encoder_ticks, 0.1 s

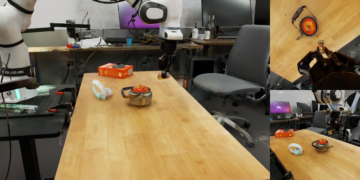R joints -5 33 1 -98 0 128 37, 660 -52 145, -6 2 -100, 67 74 -3, 26. Camera 399 -1084 435, 11 94 -33, 99 -12 0
1988,2422,2055,938,2051,3506,2467,26

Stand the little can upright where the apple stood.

2087,2319,2007,770,1932,3642,2630,0
